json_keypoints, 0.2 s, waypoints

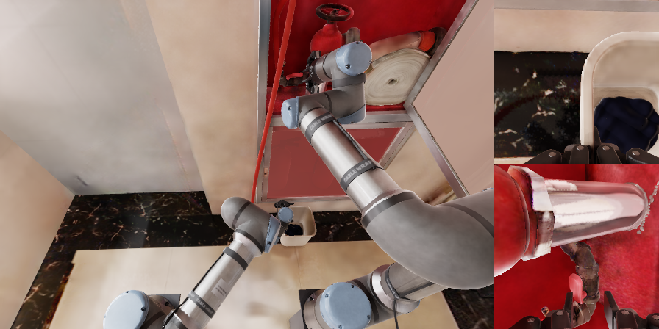R 694 -268 1080, 77 13 -62, -63 2 -78, 32. L 534 -241 194, 30 -5 -95, 0 -100 6, 5. Camera -87 -44 1570, 62 0 -79, -3 -100 -2
{"right": {"points": [601.9, -283.7, 1155.1, 710.8, -268.2, 1100.6, 677.8, -267.2, 1060.0]}, "left": {"points": [497.9, -234.9, 307.7, 534.3, -253.8, 194.3, 534.2, -228.7, 192.9]}}

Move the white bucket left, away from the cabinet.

{"right": {"points": [554.8, -290.1, 1132.0, 665.8, -263.5, 1084.3, 632.6, -278.0, 1036.5]}, "left": {"points": [448.1, -201.5, 340.9, 484.1, -219.5, 227.4, 484.9, -199.5, 226.3]}}
